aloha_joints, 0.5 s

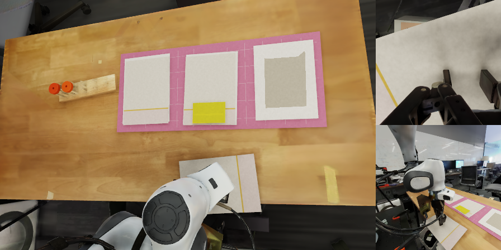R joints -20 14 9 -161 1 178 -2, 362 -59 15, 4 4 -100, 18 98 4, 37. Camera 425 -196 706, 15 26 -95, 2 -96 -26
[-0.353, 0.252, 0.157, -2.815, 0.011, 3.103, -0.038, 0.44]

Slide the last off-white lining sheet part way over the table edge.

[-0.338, 0.217, 0.177, -2.869, 0.042, 3.096, 0.011, 0.43]
